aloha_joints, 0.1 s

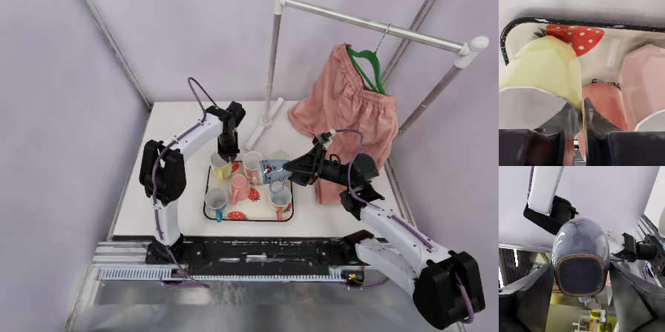R joints 19 54 25 36 -51 90, 191 -72 299, 32 95 8, 12 4 -99, 56. L joints -29 116 97 -64 -6 -32, 341 118 104, 16 2 -99, 6 -100 -1, 7. Camera -112 16 856, 49 3 -87, 1 -100 -3
[-0.502, 2.020, 1.699, -1.114, -0.103, -0.557, 0.09, 0.336, 0.943, 0.437, 0.637, -0.895, 1.568, 0.68]

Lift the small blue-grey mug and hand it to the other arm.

[-0.502, 2.019, 1.735, -1.152, -0.104, -0.566, 0.29, 0.399, 1.078, 0.489, 0.719, -0.900, 1.529, 0.19]
